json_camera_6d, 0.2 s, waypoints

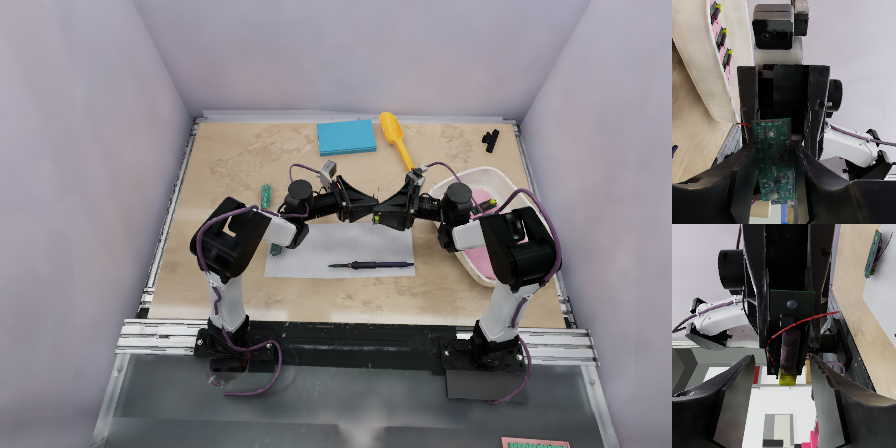R 106 -29 918, -98 -17 12, 2 49 87, 46. L 92 -51 938, 95 -27 16, 0 -51 -86, 29. Camera 977, -2 -48 -88
{"right": {"position": [0.106, -0.029, 0.918], "rotation": [0.208, -0.852, 0.481, 0.016, 0.495, 0.869], "gripper": 0.046}, "left": {"position": [0.092, -0.051, 0.938], "rotation": [-0.313, -0.817, 0.485, -0.002, -0.510, -0.860], "gripper": 0.029}}

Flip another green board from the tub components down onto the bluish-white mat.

{"right": {"position": [0.111, -0.027, 0.920], "rotation": [0.209, -0.843, 0.496, 0.020, 0.510, 0.860], "gripper": 0.047}, "left": {"position": [0.089, -0.050, 0.938], "rotation": [-0.312, -0.820, 0.480, -0.007, -0.504, -0.864], "gripper": 0.010}}
